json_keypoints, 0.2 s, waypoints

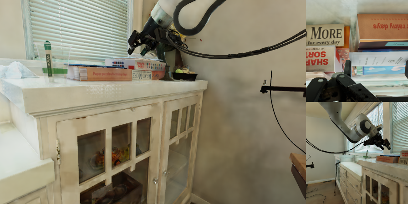R 786 -115 124, 70 -20 -68, 29 96 1, 71. Camera 396 509 63, 42 -89 -20, -90 -44 6
{"arm": {"points": [701.2, -90.6, 206.2, 772.3, -158.3, 123.8, 798.7, -71.7, 125.0]}}

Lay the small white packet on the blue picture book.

{"arm": {"points": [725.8, -75.9, 216.4, 808.6, -112.9, 133.9, 815.5, -63.2, 133.8]}}
